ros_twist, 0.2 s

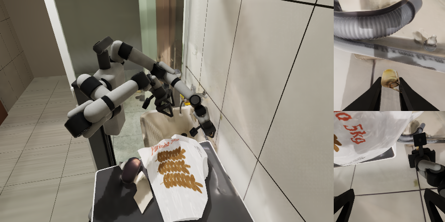R 356 -173 560, 55 0 -83, 0 100 0, 89. L 589 -30 292, 40 13 -91, -30 95 1, 22. Camera 413 -985 1107, -8 82 -56, 100 10 0

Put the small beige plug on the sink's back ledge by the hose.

right_twist: {linear: {x: 0.000, y: 0.000, z: 0.000}, angular: {x: 0.00, y: 0.00, z: 0.00}}
right_gripper: {position: 0.089}
left_twist: {linear: {x: 0.008, y: -0.002, z: -0.027}, angular: {x: 0.00, y: 0.00, z: 0.00}}
left_gripper: {position: 0.016}
